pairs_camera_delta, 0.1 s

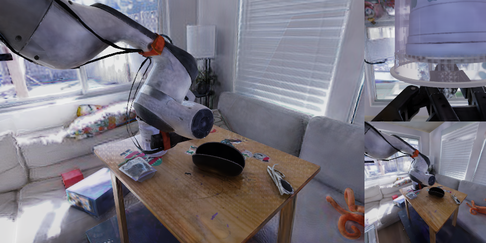R -121 -50 787, -48 -17 86, -87 20 -45, 35. Camera 415, -2 -92 -38

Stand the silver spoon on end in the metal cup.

position x=+3 y=-12 z=+4 rotation rx=+1.5 ry=+0.4 rz=+0.2 grip=+14
